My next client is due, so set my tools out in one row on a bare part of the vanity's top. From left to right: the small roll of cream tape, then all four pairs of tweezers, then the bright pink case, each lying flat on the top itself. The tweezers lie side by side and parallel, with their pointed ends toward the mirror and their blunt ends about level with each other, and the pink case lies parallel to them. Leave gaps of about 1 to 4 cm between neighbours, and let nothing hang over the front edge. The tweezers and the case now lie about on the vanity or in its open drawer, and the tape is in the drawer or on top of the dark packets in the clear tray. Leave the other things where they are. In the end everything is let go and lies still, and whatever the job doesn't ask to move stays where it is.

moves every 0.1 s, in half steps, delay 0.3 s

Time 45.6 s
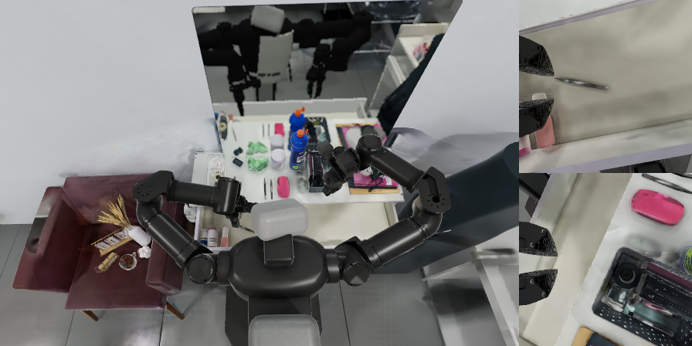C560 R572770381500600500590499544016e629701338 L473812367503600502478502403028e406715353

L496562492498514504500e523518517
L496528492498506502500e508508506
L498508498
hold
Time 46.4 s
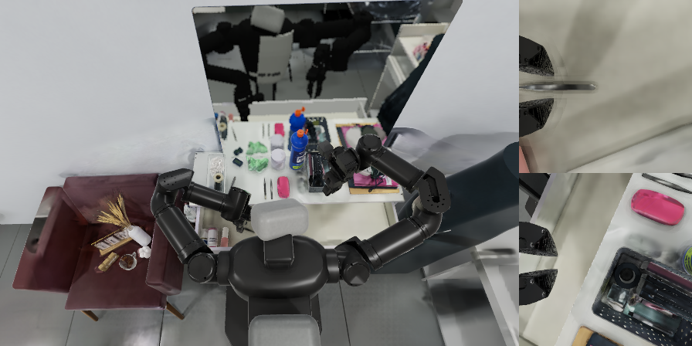C560 R572770381500600500590499544016e629701338 L476835368500600500461500408028e415721360

L498510500
L498510500
L500510500
L500508502
L500508500
L500508500
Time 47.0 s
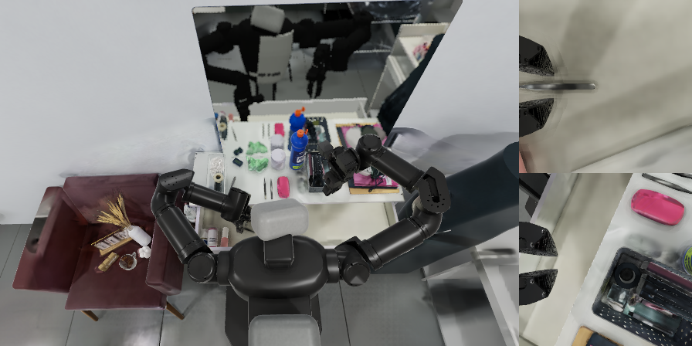C560 R572770381500600500590499544016e629701338 L475837368500600500461500408028e415722361

L500506500
L500504500500498500472
L500504500500498500472
L498504498500500500481
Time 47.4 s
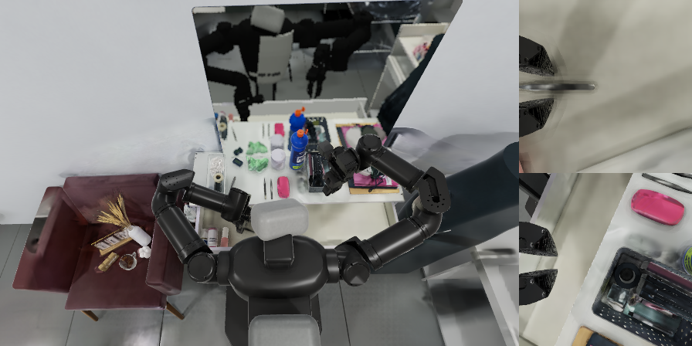C560 R572770381500600500590499544016e629701338 L475838368500600500461500408028e415723361

L498500498500500500493
L498500496498500500492
L498500498498500500492
hold
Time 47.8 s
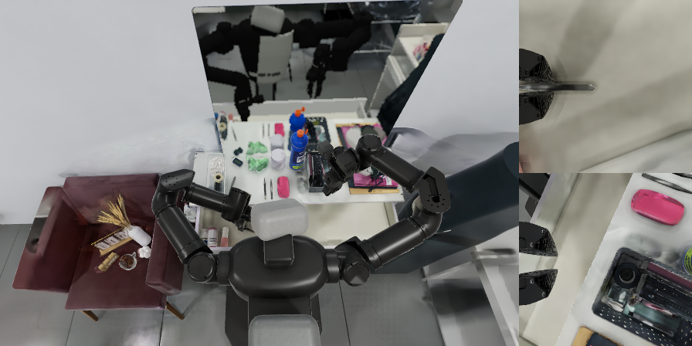C560 R572770381500600500590499544016e629701338 L476837369500600500461500408008e415723361

hold
hold
hold
L504490500e500498500
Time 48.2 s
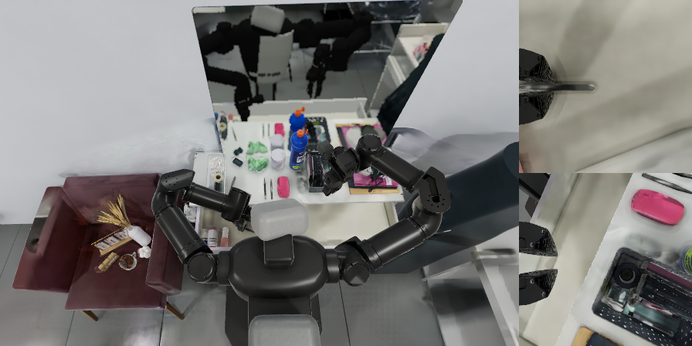C560 R572770381500600500590499544016e629701338 L476837368501600500461500408008e415722361

L516462505500502500492e500490500
L535424510500506498492e500476498
L545392515502510496492e498464496
L545374515504512496492e496458492
L539370508504510498492e498458492
L530378502504510498492e498460492
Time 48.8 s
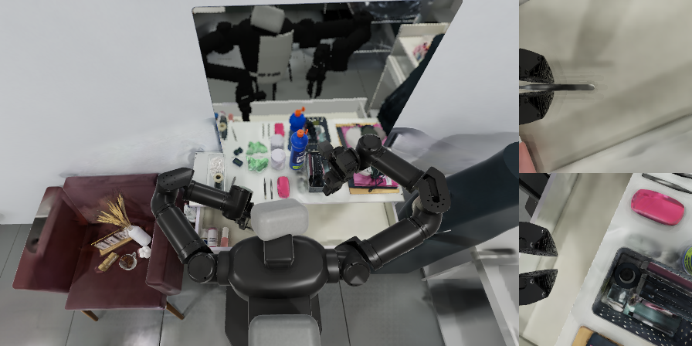C560 R572770381500600500590499544016e629701338 L479828368500600497459497409008e415720361

L522402501506508498492e497468490
L512438501506504500492e498480494
L506474502e500492498
L504492502
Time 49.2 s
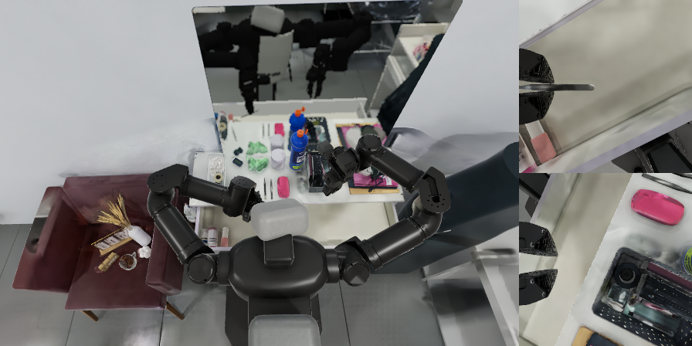C560 R572770381500600500590499544016e629701338 L485804368500600498453498412008e415712359

hold
hold
hold
L502498500500542498492
